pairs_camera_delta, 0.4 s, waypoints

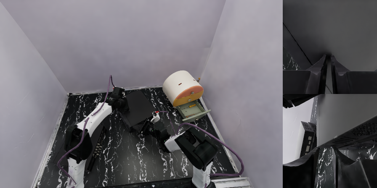R -32 210 858, -72 -34 60, 47 40 79, 26. L -93 106 924, 27 10 96, 93 -30 -23, 8. Camera 873, -3 -65 -76

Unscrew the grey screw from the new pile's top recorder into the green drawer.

R: position x=+4 y=+6 z=+10 rotation rx=-1.1 ry=+1.7 rz=-0.6 grip=+1 | L: position x=+0 y=+7 z=+2 rotation rx=-1.6 ry=-0.2 rz=+0.4 grip=-1
